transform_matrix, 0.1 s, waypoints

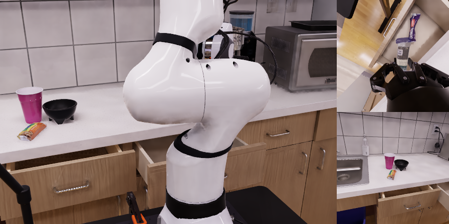R 470 -296 203, -4 0 -100, 80 60 -3, 44. Camera -532 246 666, 88 -32 -35, -34 -94 0
matrix: -0.603 0.797 -0.036 0.470 0.798 0.603 -0.004 -0.296 0.018 -0.031 -0.999 0.203; gripper: 0.044

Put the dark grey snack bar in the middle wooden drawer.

matrix: -0.607 0.794 -0.001 0.471 0.794 0.607 -0.003 -0.291 -0.002 -0.003 -1.000 0.195; gripper: 0.005
